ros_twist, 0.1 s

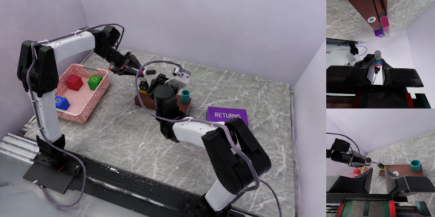R 340 7 218, 94 34 -3, 27 -80 -53, 40. L 385 99 204, 10 -77 -62, 94 -14 32, 22. Camera -211 -204 799, 59 21 -78, 33 -95 -1

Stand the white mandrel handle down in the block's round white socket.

right_twist: {linear: {x: 0.019, y: -0.114, z: -0.211}, angular: {x: -0.89, y: -0.24, z: 0.13}}
right_gripper: {position: 0.041}
left_twist: {linear: {x: 0.014, y: -0.038, z: -0.003}, angular: {x: 0.50, y: -1.17, z: -0.48}}
left_gripper: {position: 0.000}
